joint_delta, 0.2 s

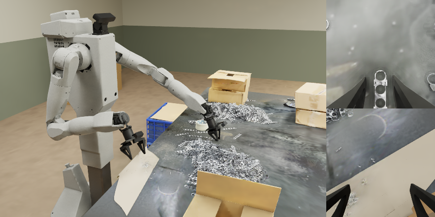R joints 16 -8 3 122 -52 -54 -59, 460 -275 124, 56 -25 -79, -42 -91 -1, 89. L joints 54 36 -76 -50 76 38 -3, 775 310 15, 44 -10 -89, -20 -98 1, 38. Torso joints -82. Base. Camera 1110 -1500 893, -36 87 -34, 93 38 0

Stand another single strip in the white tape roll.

R500500500500500500500499 L515500469501519492497502 B500500500
